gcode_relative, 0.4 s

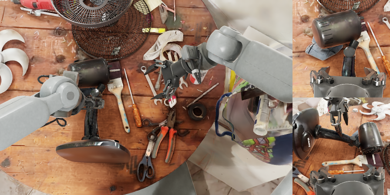R 480 -140 180, 3 69 -72, 100 -3 0, 89. L 498 70 126, 20 -13 -97, -40 -92 5, 89. Camera 162 -40 1202, 27 -8 -96, -28 -96 0

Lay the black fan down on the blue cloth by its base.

T1 G91 G1 X0.0 Y0.0 Z0.0 A0.0 B0.0 C0.0 S89.4
T2 G91 G1 X7.2 Y-12.8 Z-34.4 A-1.5 B0.3 C-0.6 S89.4
